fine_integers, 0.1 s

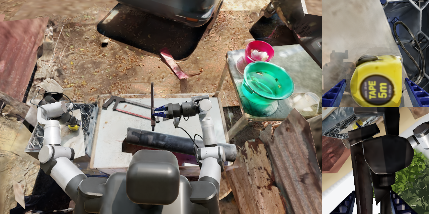R 438 2 309, -12 98 -19, -82 1 57, 47. L 420 555 108, 12 5 -99, -2 -100 -6, 83. Camera 23 -49 1208, 45 1 -89, 3 -100 0
43792,212,30865,-10674,17978,15839,4749,41989,55493,10762,-30812,314,-1792,8335

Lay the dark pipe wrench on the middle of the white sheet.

43804,218,30883,-10682,17989,15830,3212,41523,54098,14902,-31146,541,-2086,8418
